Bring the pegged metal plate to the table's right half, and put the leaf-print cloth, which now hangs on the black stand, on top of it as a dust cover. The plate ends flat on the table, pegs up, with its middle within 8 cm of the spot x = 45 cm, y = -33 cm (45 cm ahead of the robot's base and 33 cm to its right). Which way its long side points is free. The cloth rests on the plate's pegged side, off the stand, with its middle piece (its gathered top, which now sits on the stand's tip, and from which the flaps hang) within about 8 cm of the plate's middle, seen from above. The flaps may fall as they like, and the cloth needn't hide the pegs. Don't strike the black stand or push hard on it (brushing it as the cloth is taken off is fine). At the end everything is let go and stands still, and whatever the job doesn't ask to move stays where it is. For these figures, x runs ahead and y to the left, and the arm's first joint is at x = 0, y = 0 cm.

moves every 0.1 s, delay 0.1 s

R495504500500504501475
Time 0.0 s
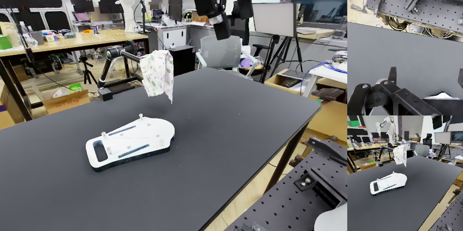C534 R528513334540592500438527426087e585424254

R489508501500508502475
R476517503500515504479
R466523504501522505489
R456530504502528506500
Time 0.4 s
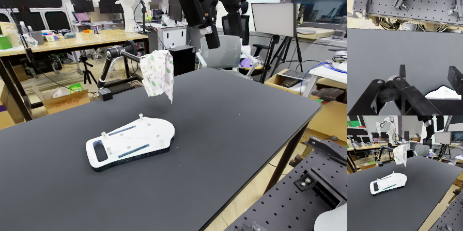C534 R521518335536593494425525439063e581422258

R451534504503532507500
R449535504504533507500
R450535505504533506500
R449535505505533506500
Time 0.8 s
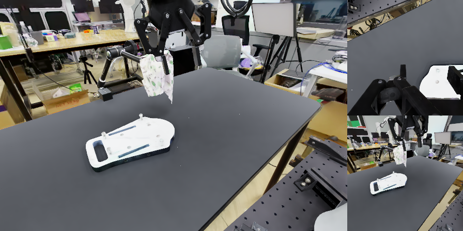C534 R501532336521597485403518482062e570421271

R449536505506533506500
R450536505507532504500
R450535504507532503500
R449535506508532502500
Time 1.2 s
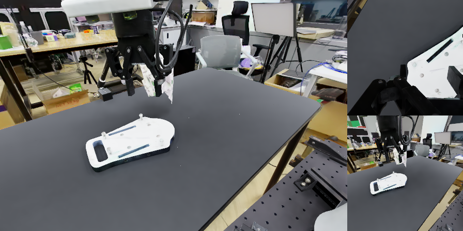C534 R480547338506599487406510532062e559422284

R450536507509532502500
R452535506508528501500
R455534506506525500500
R459532507504519499500
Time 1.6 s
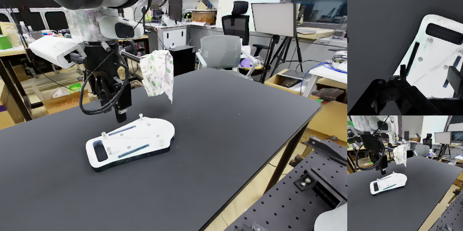C534 R460562339500600496430503571062e547428297

R461532507503514499500
R468527506502510499500
R473522505501506500500
R482514504500504500500
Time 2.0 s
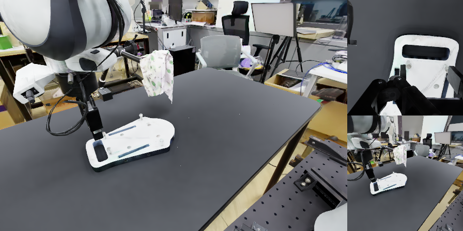C534 R445575341500600499445501583062e534438307

R488509504
R495504503
hold
hold
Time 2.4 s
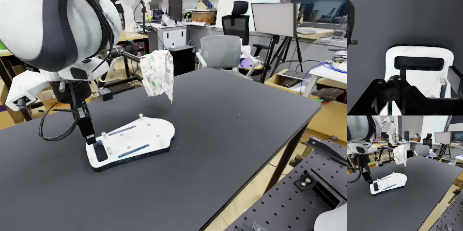C534 R441578342500600499447501585062e530442309

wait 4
R502502501501501500500
R503505501
R504511501
R504515502500502500500
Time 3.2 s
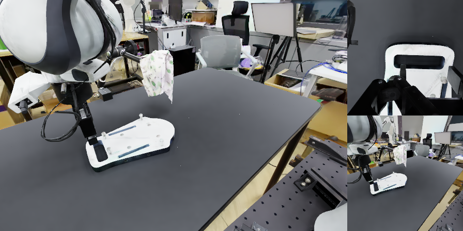C534 R442579342501600500448501585062e529443309

R504519503
R503520502
R501518501
R500516501
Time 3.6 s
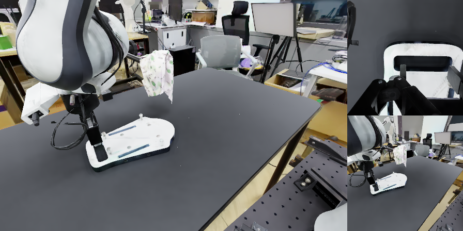C534 R444587343501600500449501586062e527445311

R499514500
R499515500
R499514500
R498512501
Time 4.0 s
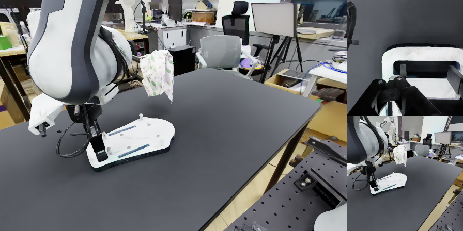C534 R444593343501600500449501586062e525448312

R498507501
R499504500
R499502500
hold
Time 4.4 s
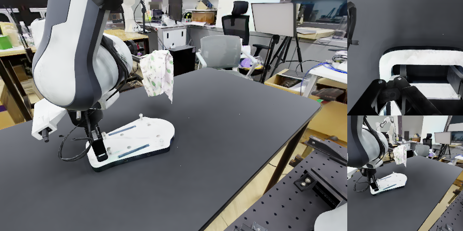C534 R444595343501600500449501586062e524450313

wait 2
R503501504500502501500
R507501507500503501500
R515501512500504500500
R522500515500505499500
R529499518500505500500
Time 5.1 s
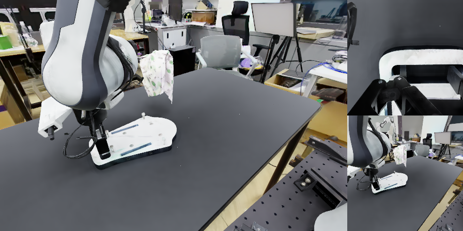C534 R447596346501600500454500589062e525450314

R533499517500505500500
R542499515
R547499512
R553499503499494501500
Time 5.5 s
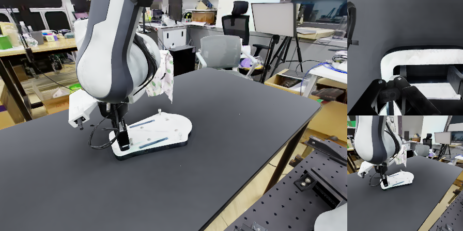C534 R461595353501600500458500591062e530446315

R557500496499489500500
R558499491500486500500
R557499490500484500500
R555499496500484501500
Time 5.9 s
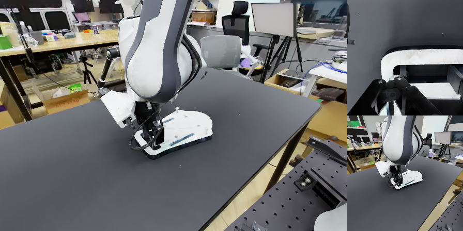C534 R483595352501600500443500582062e540439315

R556500503499486500500
R553498516500491500500
R549497525500496500500
R545497533500500500500
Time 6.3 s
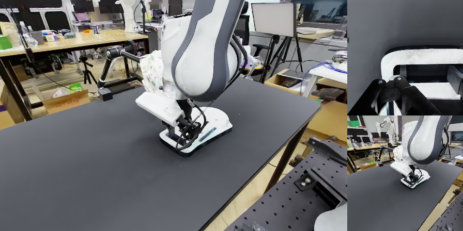C534 R505595355501600500430500572062e550435316

R542499536500503500500
R540500538500505500500
R539501538499505500500
R540501538499505500500
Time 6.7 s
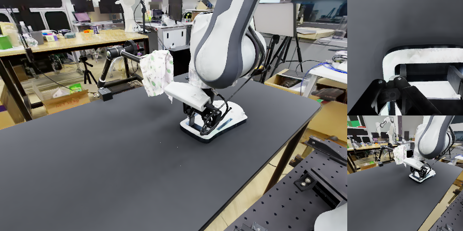C534 R523595370501600501434500575062e558435320

R541500537499505500500
R541500533500504500500
R543500531500503500500
R544500528
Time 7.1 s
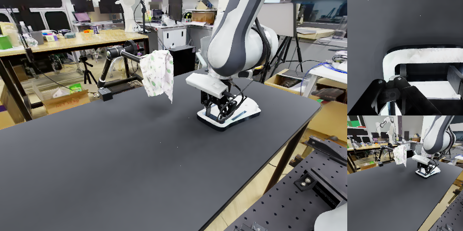C534 R540595385501600500439500580062e566437324

R543500525
R535501519499498501500
R528501515
R520500511499498501500
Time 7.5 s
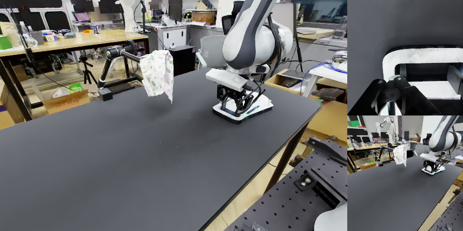C534 R556595394501600500439500579062e573439327

R516500508
R507500504
R502500501
hold
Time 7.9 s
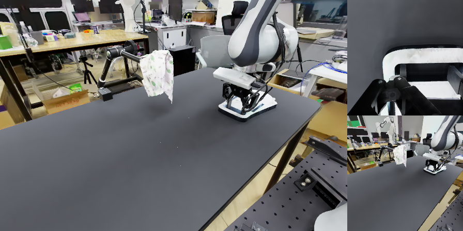C534 R562595397500600500438500578062e576440328

hold
R499497500
R499495500
R499485499500499500500
R498476498
R493462497500493500525
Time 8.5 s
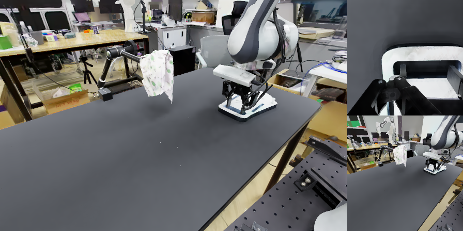C534 R561591398500600500437500578062e576437325

R487455496500487500525
R479449496499479500522
R474448495499473500512
R469446496499470501500
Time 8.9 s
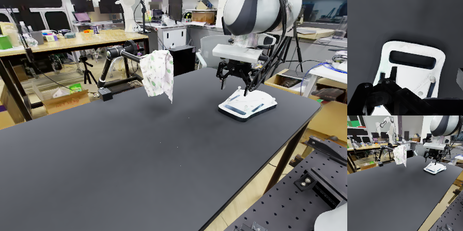C534 R554572397501600501420500560086e574429312

R469446496499468501500
R468448496499467500500
R466449496499467500500
R462453495499468500500
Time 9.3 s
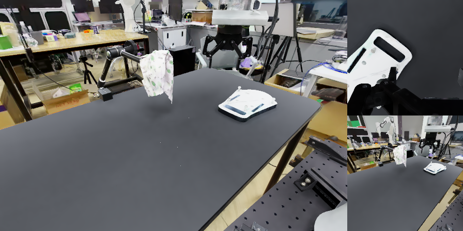C534 R541549396501600501401501514087e569423298

R461455495499468501500
R458460496499467501500
R457462496499467500500
R454468496499470500500
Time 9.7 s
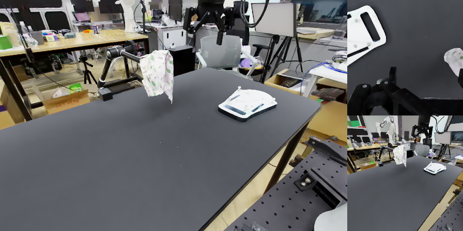C534 R523531395500600501406500465087e566422291

R454473496499472500500
R454484497499476500500
R453491498499479500500
R458499498500484500500
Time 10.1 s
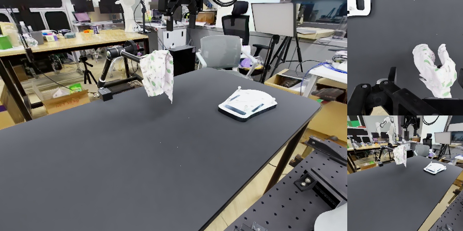C534 R503521393499600500428500431087e564423293

R464502499500488499500
R477502499500492499500
R483501499499495500500
R495499500
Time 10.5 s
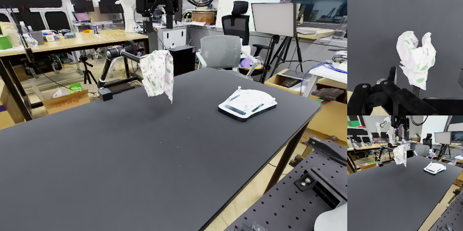C534 R489521392500600500440500420087e561425300

hold
hold
hold
R500504500500501499500
R500507501
